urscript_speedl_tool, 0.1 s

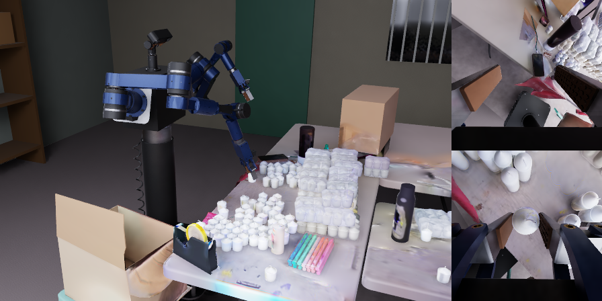R 118 758 1761, 34 93 15, 42 0 -91, 37. L 137 549 2318, 52 83 -19, 16 -31 -94, 75. Camera 847, 0 34 94, 100 0 0

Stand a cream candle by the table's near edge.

speedl(in_tool([-0.007, -0.009, 0.057, 0.00, 0.00, 0.00]), a=5) # right
rq_move(168) # right
speedl(in_tool([0.000, 0.000, 0.000, 0.00, 0.00, 0.00]), a=5) # left
rq_move(1) # left
